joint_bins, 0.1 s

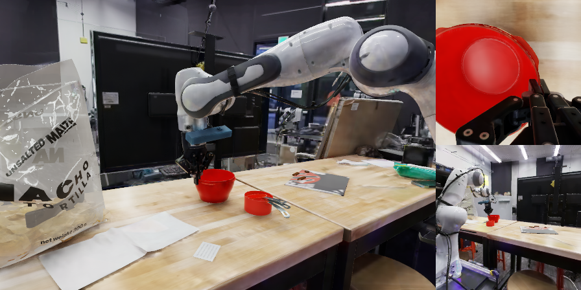R joints 7 27 14 -86 -14 109 28, 653 184 74, -1 -12 -99, 6 99 -12, 4. Camera -7 616 330, 78 -60 -17, -60 -80 4

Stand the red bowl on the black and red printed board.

128 127 128 130 128 125 128 0
